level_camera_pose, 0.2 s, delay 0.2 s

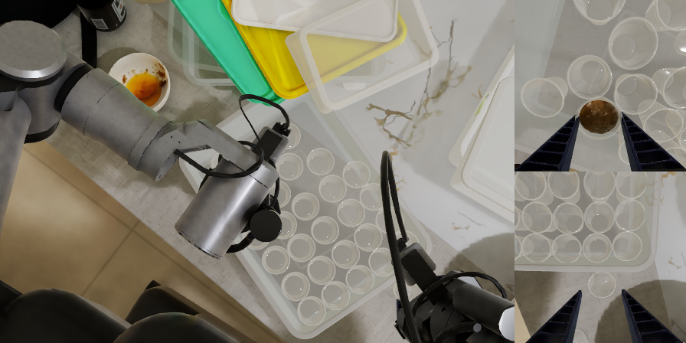R 234 885 -46, -16 96 23, 81 0 59, 53. L -18 933 95, 8 99 13, 85 0 -52, 54. Camera 965, 0 99 15, 100 0 0
R559721239484596523581500559053 L495733274508599513585500448054

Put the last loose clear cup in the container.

R559721239484596523581500559054 L495734273507599512585500448066
